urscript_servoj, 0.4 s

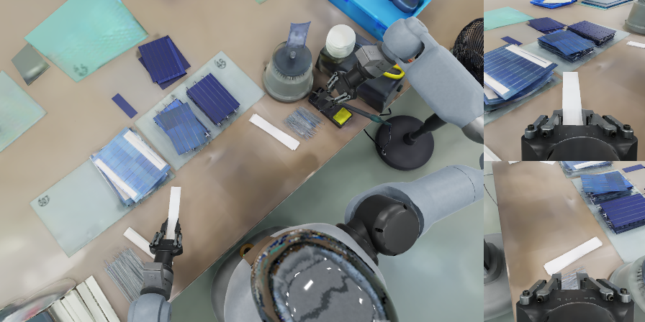R joints -117 19 86 97 28 -4 -82, 310 -425 166, 17 57 -80, 96 -28 0, 22. L joints 94 -27 -19 -131 -39 18 -1, 338 121 63, 61 -55 -57, -68 -74 -1, 29. Camera 110 41 1176, 21 -17 -96, -64 -77 0
servoj([-2.0415, 0.3266, 1.4941, 1.7000, 0.4867, -0.0749, -1.4376]) # right
rq_move(200) # right
servoj([1.6430, -0.4722, -0.3260, -2.2828, -0.6835, 0.3097, -0.0155]) # left
rq_move(184) # left

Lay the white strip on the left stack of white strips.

servoj([-2.1438, 0.2729, 1.5993, 1.5453, 0.4673, 0.0047, -1.4833]) # right
servoj([1.7689, -0.5638, -0.3571, -2.3327, -0.6768, 0.3076, -0.2051]) # left
rq_move(210) # left
